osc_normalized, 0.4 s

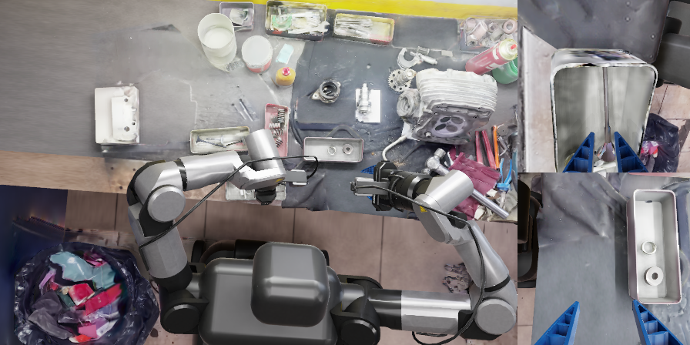R 302 -233 133, 11 41 -91, 99 5 14, 44. L 258 37 36, -24 -2 -97, -96 -18 24, 15. Camera 246 44 1403, 4 0 -100, 8 -100 0

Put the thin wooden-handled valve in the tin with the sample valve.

[0.000, 0.000, 0.000, 0.000, 0.000, 0.000, 0.11, -0.012, -0.002, -0.055, 0.000, 0.000, 0.000, 0.71]
